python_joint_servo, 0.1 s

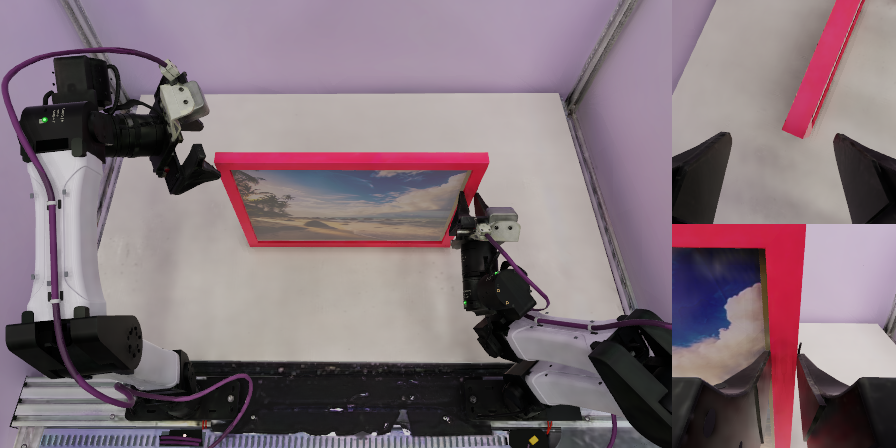R joints 38 67 7 81 37 -14, 298 -207 236, 96 -1 28, -1 -100 2, 20. L joints 6 83 103 -75 52 63, 313 228 359, 43 -74 -51, -90 -38 -21, 86. Camera -178 16 968, 50 1 -86, 0 -100 -1
right.servo_j([0.671, 1.163, 0.122, 1.405, 0.650, -0.240])
right.gripper.move(0.020)
left.servo_j([0.107, 1.456, 1.802, -1.316, 0.906, 1.100])
left.gripper.move(0.086)

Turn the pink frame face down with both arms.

right.gripper.move(0.000)
left.servo_j([-0.091, 1.711, 2.199, -1.680, 0.809, 1.275])
